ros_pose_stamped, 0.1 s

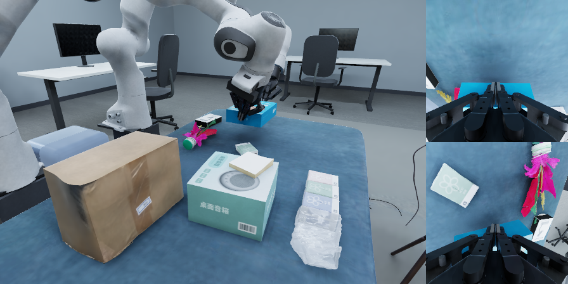R 490 255 114, -31 32 -89, -93 9 36, 1. L 508 451 111, -5 -53 -85, 99 -10 1, 1. Camera 751 -520 373, -40 82 -41, 90 44 1
right_pose: {position: {x: 0.4899, y: 0.2550, z: 0.1141}, orientation: {x: 0.633, y: -0.739, z: -0.230, w: 0.016}}
right_gripper: {position: 0.0012}
left_pose: {position: {x: 0.5083, y: 0.4509, z: 0.1111}, orientation: {x: 0.715, y: 0.643, z: -0.202, w: 0.187}}
left_gripper: {position: 0.0014}

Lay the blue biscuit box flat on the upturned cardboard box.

right_pose: {position: {x: 0.4781, y: 0.2542, z: 0.1667}, orientation: {x: 0.627, y: -0.740, z: -0.245, w: 0.004}}
right_gripper: {position: 0.0000}
left_pose: {position: {x: 0.4884, y: 0.3904, z: 0.1610}, orientation: {x: 0.709, y: 0.633, z: -0.238, w: 0.203}}
left_gripper: {position: 0.0000}
